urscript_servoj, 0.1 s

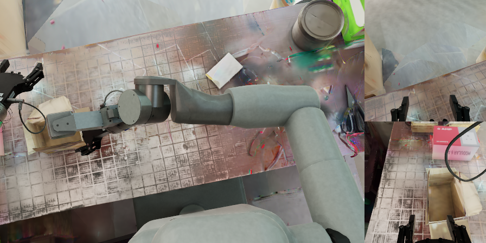R joints 63 5 -76 -94 47 55 20, 301 248 131, -3 71 -70, 100 5 1, 55. L joints 13 66 -22 -124 -80 54 11, 471 334 207, 79 -23 -57, -28 -96 1, 70. Camera 151 19 961, 17 -3 -98, -17 -99 0
servoj([1.0975, 0.0860, -1.3242, -1.6450, 0.8143, 0.9610, 0.3449]) # right
rq_move(55) # right
servoj([0.2226, 1.1519, -0.3786, -2.1641, -1.4016, 0.9402, 0.2002]) # left
rq_move(0) # left

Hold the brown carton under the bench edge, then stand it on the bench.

servoj([1.0920, 0.0505, -1.3924, -1.5754, 0.8359, 0.8969, 0.3141]) # right
rq_move(89) # right
